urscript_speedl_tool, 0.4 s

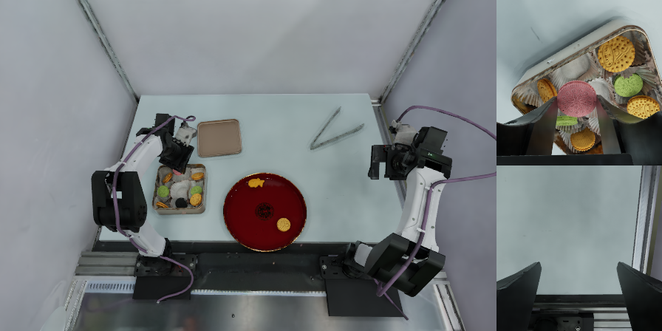R 413 757 416, 1 83 56, 100 0 -1, 85. L -278 867 506, 12 95 28, 89 2 -46, 43. Camera 959, -2 86 51, 100 2 0

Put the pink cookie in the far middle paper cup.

speedl(in_tool([0.000, 0.000, 0.000, 0.00, 0.00, 0.00]), a=5) # right
rq_move(0) # right
speedl(in_tool([-0.015, -0.008, 0.039, 0.00, 0.02, 0.00]), a=5) # left
rq_move(161) # left
